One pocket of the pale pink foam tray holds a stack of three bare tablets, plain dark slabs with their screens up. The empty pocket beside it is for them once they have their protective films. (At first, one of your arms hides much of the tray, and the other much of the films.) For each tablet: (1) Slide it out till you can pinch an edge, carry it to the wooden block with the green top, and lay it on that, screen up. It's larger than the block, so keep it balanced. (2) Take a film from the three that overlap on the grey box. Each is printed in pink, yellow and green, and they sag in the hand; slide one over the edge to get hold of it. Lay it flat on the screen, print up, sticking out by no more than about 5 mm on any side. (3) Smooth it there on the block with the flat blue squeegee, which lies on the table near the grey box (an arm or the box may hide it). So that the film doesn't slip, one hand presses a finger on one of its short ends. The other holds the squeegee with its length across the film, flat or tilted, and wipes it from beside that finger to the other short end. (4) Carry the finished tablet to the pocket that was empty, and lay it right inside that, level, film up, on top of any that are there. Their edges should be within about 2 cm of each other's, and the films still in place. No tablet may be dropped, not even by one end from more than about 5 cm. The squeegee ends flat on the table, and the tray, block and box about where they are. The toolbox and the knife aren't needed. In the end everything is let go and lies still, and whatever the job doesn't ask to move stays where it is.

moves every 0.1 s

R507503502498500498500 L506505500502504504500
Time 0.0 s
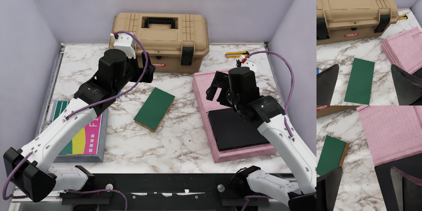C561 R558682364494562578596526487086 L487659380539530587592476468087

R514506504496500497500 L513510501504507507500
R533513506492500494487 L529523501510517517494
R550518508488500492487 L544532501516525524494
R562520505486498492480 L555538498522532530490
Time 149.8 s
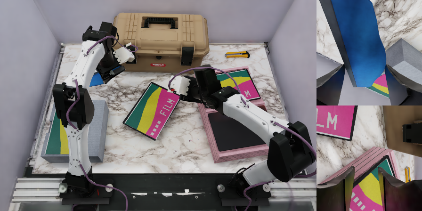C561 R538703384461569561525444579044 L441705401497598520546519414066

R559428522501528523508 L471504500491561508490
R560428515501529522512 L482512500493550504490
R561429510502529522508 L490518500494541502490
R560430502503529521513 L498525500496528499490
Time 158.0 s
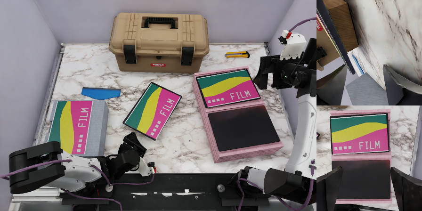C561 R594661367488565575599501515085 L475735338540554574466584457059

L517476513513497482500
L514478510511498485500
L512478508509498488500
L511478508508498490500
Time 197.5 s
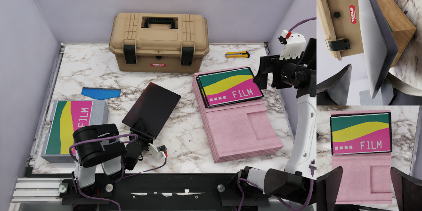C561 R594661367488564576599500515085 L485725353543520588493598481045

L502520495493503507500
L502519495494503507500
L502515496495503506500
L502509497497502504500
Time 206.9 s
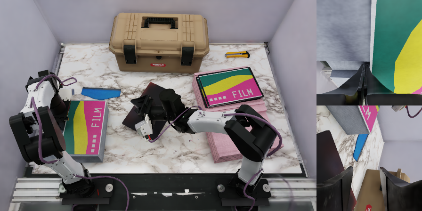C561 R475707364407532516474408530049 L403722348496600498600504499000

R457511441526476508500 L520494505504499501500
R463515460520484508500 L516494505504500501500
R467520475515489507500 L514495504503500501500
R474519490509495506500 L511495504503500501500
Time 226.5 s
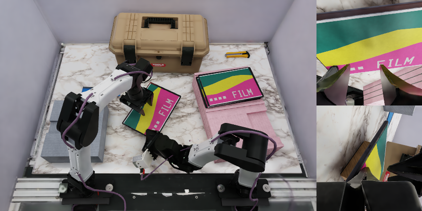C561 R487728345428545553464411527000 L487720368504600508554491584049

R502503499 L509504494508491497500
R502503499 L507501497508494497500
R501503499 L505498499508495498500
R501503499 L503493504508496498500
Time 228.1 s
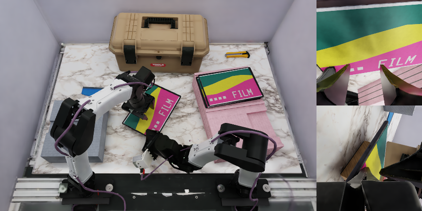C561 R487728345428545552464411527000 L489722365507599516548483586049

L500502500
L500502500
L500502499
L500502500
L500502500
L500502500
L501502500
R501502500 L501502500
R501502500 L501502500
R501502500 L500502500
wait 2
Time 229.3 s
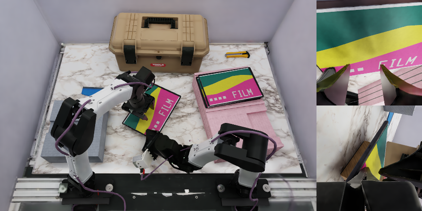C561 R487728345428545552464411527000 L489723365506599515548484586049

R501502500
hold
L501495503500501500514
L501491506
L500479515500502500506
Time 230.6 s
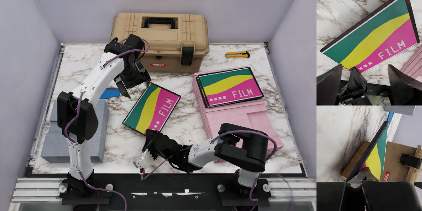C561 R487728345428545552464411527000 L478701381506598520590486540076

R501502500 L445478507500571515506
L444489509498571515507
L444495512498572515500
L446504518498572514505
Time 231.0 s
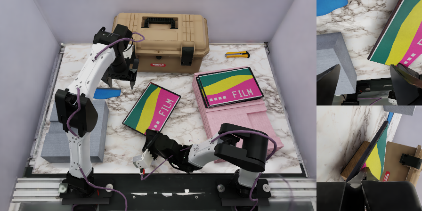C561 R487728345428545552464411527000 L464698384504598517599498488083

L447510522497572512500
L449519527497572511500
L450525531497572510500
L453532533497571508500
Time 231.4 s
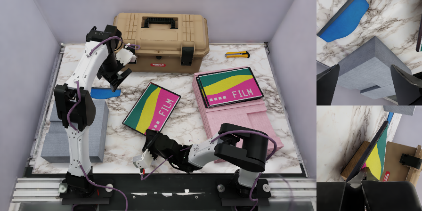C561 R487728345428545552464411527000 L447705391500599510567508426085

R501502500 L456537532496570506500
L463543528496563505500
L470545525496556503500
L481544519498543501500
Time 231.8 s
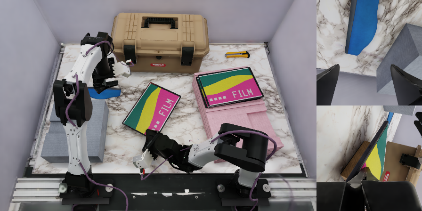C561 R487728345428545552464411527000 L435718398499600504518505402085

L489542515500533500500
L495539510501521499500
L498537508502513498500
L499529508503507498500
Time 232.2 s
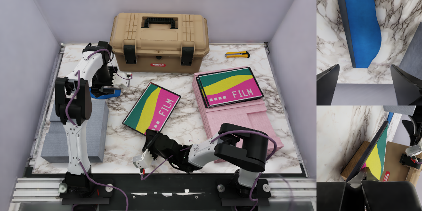C561 R487728345428545552464411527000 L433730399499600503497503400085

L499524506503504498500
L499515505502502498500
L499509503
L499505502
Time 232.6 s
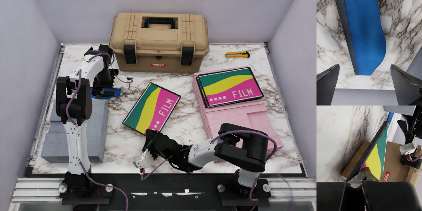C561 R487728345428545552464411527000 L433734401499600505495505400085

L499504500
L499504498
L498504497
R501502500 L499503497
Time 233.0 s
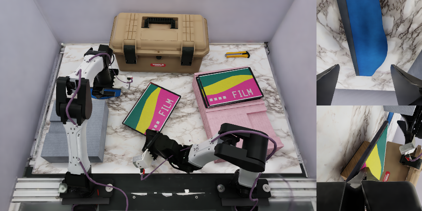C561 R487728345428545552464411527000 L433735401499600506495506400085

L499502498
hold
hold
hold
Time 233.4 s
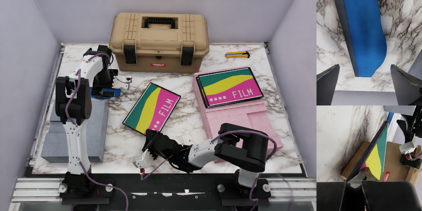C561 R487728345428545552464411527000 L433735401501600505494505400085

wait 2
L500503499
L500507499500501500500
L500509499
L500510500
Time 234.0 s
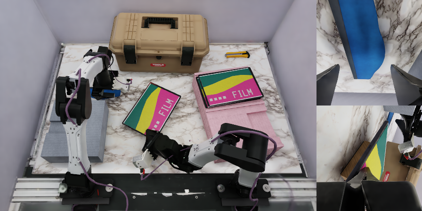C561 R487728345428545552464411527000 L433737400501600504494504400085

L500509502
L500509503
L500509502
L500509502
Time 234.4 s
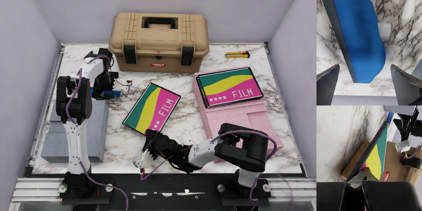C561 R487728345428545552464411527000 L433739400501600504494504400085

L500508502
L500507503
L500505503
L500504502
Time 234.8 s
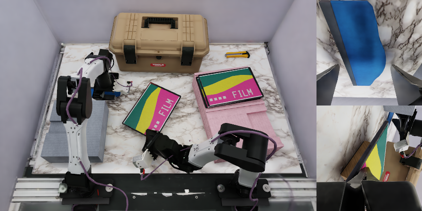C561 R487728345428545552464411527000 L433740400501600504494504400085

L500504502
L500504502
L500504502
R501502500 L500504502
L500504501
L500504501
L500504501
R501502500 L500504501
L500504500
L500504499
L500504497500500500488
L500504495500500500488
L500504494500500500483
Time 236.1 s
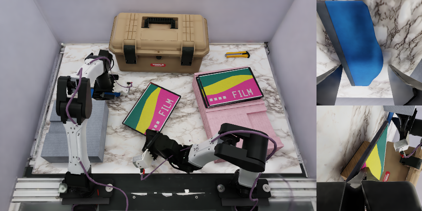C561 R487728345428545552464411527000 L433741399501600503494503400074

L500503496502500500491
L500503497501500500489
L500503498502500500494
L500503499501500500482
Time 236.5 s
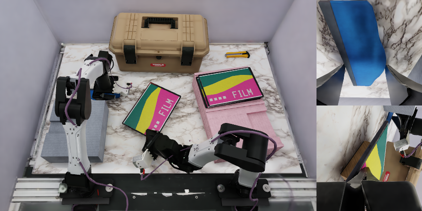C561 R487728345428545552464411527000 L433741398501600504494504400066

L500503499501500500482
L500503499500500500483
L500503499
L500503499
L500504499
L500503499
L501488504
R501502500 L503473509
L507458514
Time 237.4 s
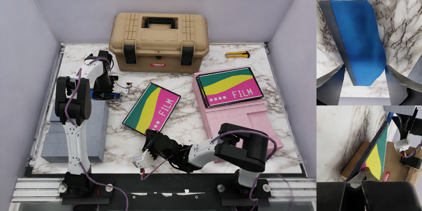C561 R487728345428545552464411527000 L433739399501600504494504400066

L511444517
L521437509503500500490
L529437498501500500490
L539440488500499500490
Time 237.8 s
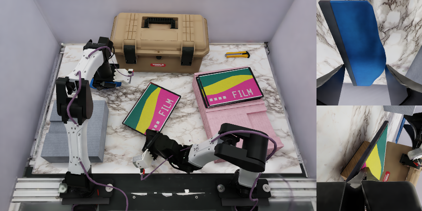C561 R487728345428545552464411527000 L436726405501600509493509401066

L545434486502498499490
L543437483503489498490
R501502500 L538441479503481498490
L531450473502468496490
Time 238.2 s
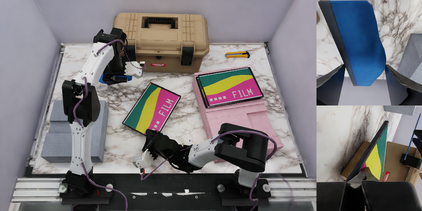C561 R487728345428545552464411527000 L451711402503599511498511401066

L527458469502457495490
L524469464501446494490
L524472463501438492490
L526471465503433492490
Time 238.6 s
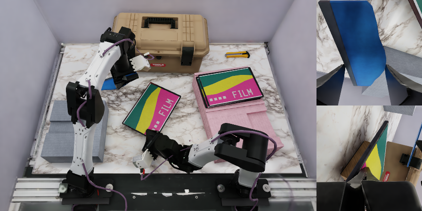C561 R487728345428545552464411527000 L459708395503600509541507409066

L527471465503430491490
L529474466503429491490
L532478468503428491490
L535482474503428491490
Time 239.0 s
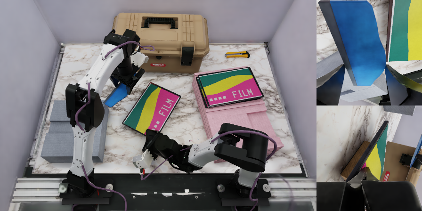C561 R487728345428545552464411527000 L465707386503600508582502443066

L537485478504428490490
L538488485505428490490
L537491487506428489490
L537492492506428489490
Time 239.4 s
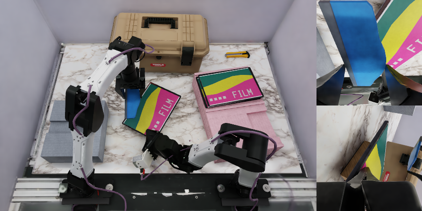C561 R487728345428545552464411527000 L474709379503600506600497503066

L536494495506428489490
L533494499507431489490
L530496499507435490490
L525498498507446491490
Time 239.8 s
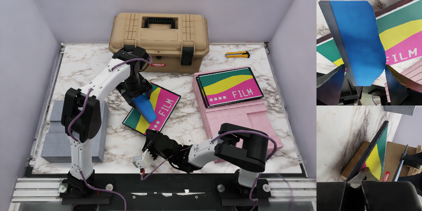C561 R487728345428545552464411527000 L482714374504600507579493560066

L522499496507455492490
L517501494508468494490
L514503491508478495490
L512501492509487496490
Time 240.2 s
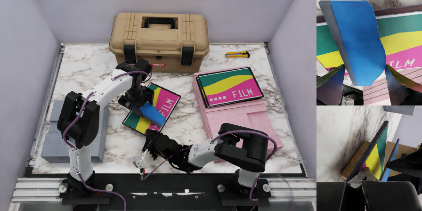C561 R487728345428545552464411527000 L486722368504600507554492584066

L511500493509492497490
L510496497509494497490
L508494499509495498490
L506490502509496498490
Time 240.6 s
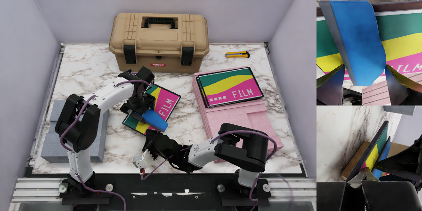C561 R487728345428545552464411527000 L488726364505600508550490586066

L504487504509497498490
L504486504507497498490
L504486504506498499490
L504487504506498500490
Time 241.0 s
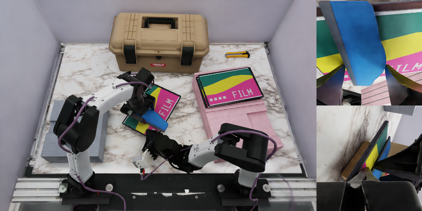C561 R487728345428545552464411527000 L488726364506599510550488586066

L503487503505498500490
L503487503505498500490
L502487503505498499490
L500488505505498499490
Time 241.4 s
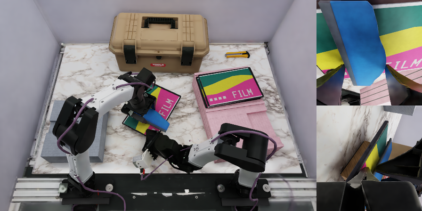C561 R487728345428545552464411527000 L489725364506599512549486586066

L499492505503499500490
L499498502
L499503501
L500502501
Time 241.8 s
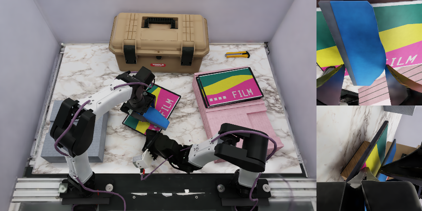C561 R487728345428545552464411527000 L489722364506599516548483586066

L501502501
L501502501
L501502501
L501502501
L501502501
hold
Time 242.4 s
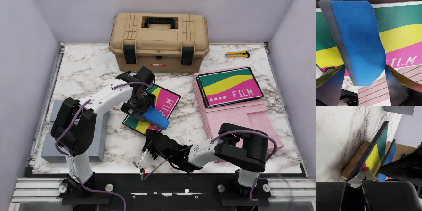C561 R487728345428545552464411527000 L489723365506599515548484586066

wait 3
L500501499
L500503499
L499508498
L498513496
L497518494
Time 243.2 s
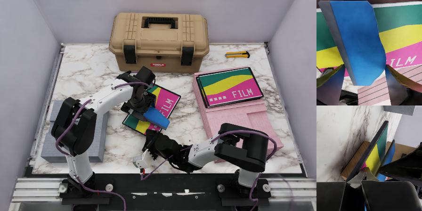C561 R487728345428545552464411527000 L489723365506599516548483586066

L496523492
L496520492
L497516495
L502513505501500499490
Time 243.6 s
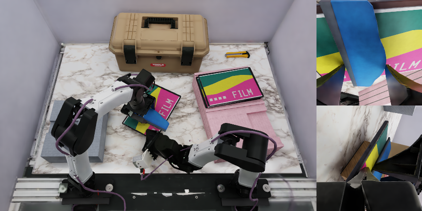C561 R487728345428545552464411527000 L489726364506599515548484586066

L508512515503500499490
L513511524504500498490
L519509533505500498490
L523507542506500497490
L528505549509500496490
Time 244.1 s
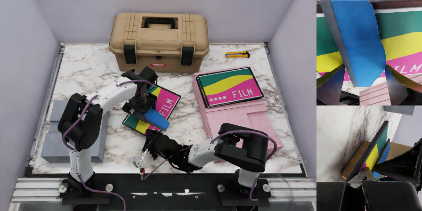C561 R487728345428545553464411527000 L490726366502600509550491586066

L532502557512499494490
L532500560513498494490
L531499561513497494490
L527499556511496495490
